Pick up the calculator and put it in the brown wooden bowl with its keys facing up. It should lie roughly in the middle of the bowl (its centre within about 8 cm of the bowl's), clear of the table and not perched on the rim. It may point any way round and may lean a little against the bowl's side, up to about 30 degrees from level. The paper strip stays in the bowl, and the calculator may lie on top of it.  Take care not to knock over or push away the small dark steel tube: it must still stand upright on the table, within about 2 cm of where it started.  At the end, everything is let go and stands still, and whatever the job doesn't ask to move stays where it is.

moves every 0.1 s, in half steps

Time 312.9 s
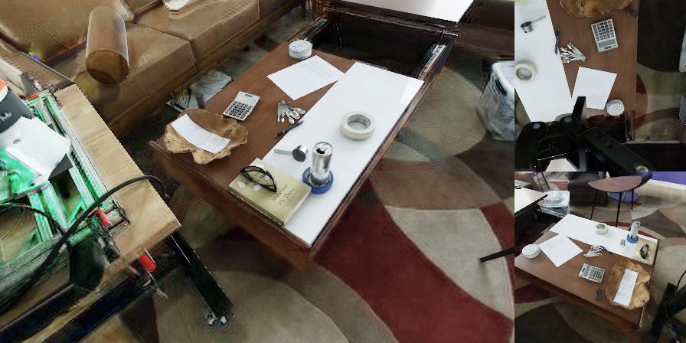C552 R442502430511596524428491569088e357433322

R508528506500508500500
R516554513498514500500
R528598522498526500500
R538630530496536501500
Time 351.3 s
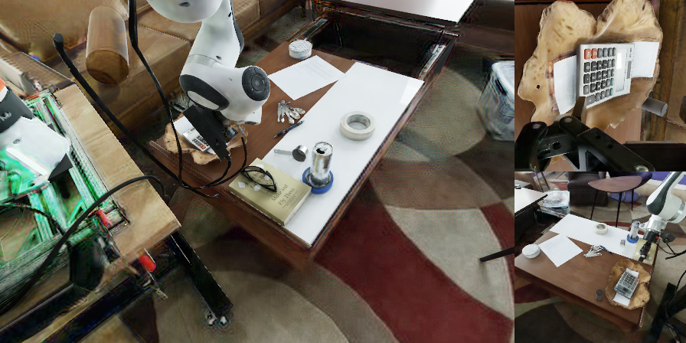C552 R445642411449572547446430547088e456490336

R489496499500500506500
R494498500
R494498500
hold
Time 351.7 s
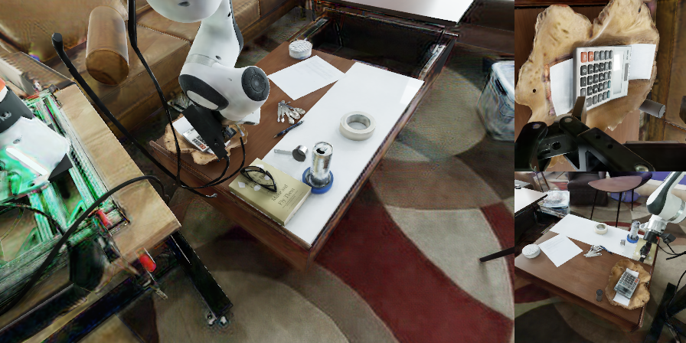C552 R444642411448571547447430547088e456490336

hold
hold
hold
hold
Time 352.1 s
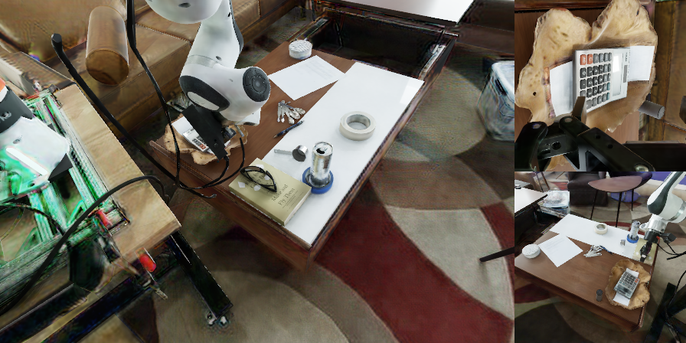C552 R444641410447571547448429547088e455490335

R503502503
R503502503
R503502503
R501504504
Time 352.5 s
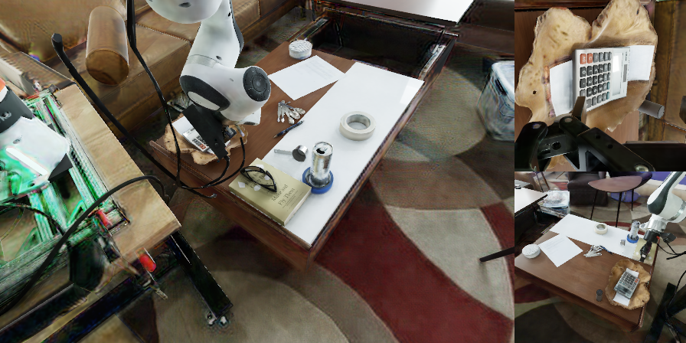C552 R444641410447571547447429547088e455490335

R500504502
hold
hold
hold
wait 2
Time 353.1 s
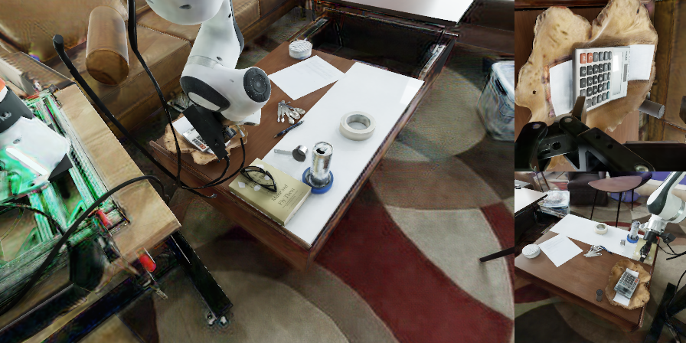C552 R444642410447570547448429547088e456491335

hold
hold
hold
hold
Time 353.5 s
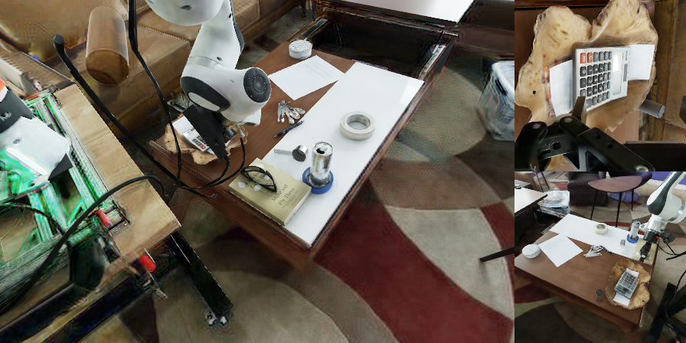C552 R444642410447570547448429547088e456491335

hold
hold
hold
hold
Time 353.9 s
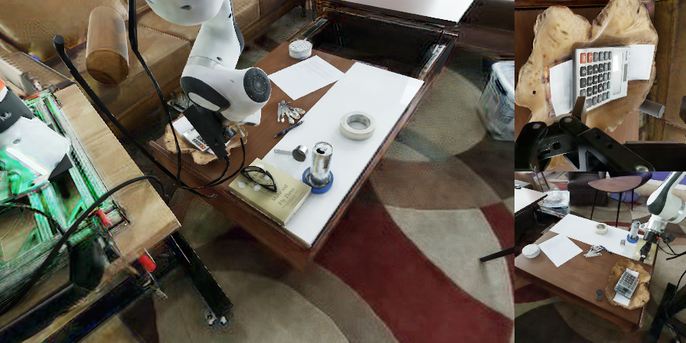C552 R444642410447570547448429547088e456491335

hold
hold
hold
hold
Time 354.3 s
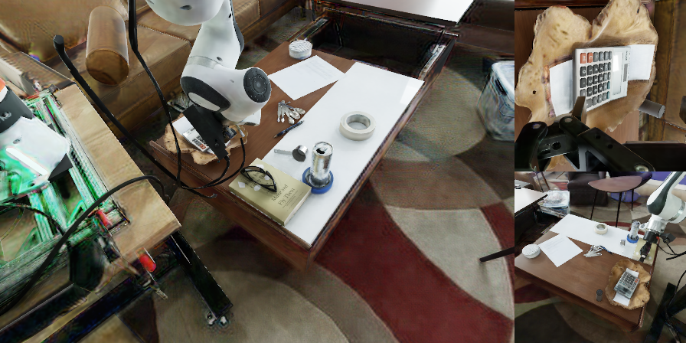C552 R444642410447570547448429547088e456491335

done
